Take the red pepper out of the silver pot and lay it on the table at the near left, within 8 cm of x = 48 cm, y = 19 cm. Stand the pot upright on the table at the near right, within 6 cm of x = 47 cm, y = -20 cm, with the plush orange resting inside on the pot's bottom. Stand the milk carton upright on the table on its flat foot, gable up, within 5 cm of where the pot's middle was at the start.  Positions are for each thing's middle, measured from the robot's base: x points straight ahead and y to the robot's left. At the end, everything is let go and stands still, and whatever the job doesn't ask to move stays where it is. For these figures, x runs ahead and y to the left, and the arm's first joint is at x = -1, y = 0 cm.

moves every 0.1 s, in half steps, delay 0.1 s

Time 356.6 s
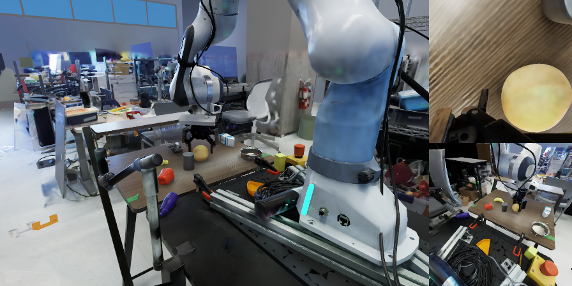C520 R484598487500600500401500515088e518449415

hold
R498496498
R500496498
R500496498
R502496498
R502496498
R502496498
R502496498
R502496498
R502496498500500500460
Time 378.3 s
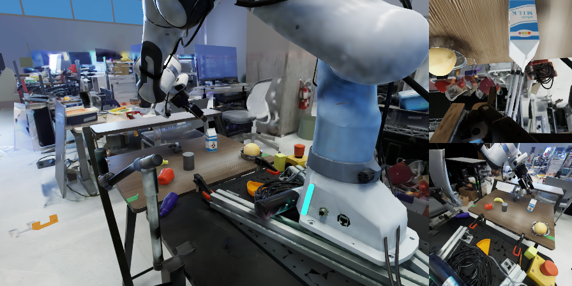C520 R486565511564570533454500589074e492465392

done
